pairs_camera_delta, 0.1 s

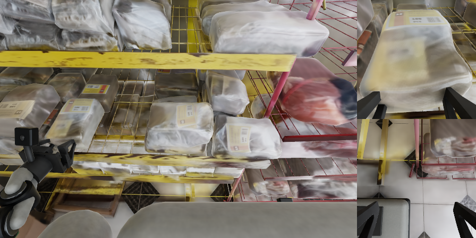R 343 369 643, 0 9 100, 100 -1 0, 89. L -346 68 533, 9 -52 85, 100 6 -7, 60. Base. Camera 505, 0 -69 -73

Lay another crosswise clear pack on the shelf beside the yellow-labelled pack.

R: position x=+0 y=+0 z=+0 | L: position x=-4 y=+5 z=+7 rotation rx=-0.4 ry=-0.7 rz=-1.5 grip=-41 | base forward=+0 left=+0 turn_left=+0.0
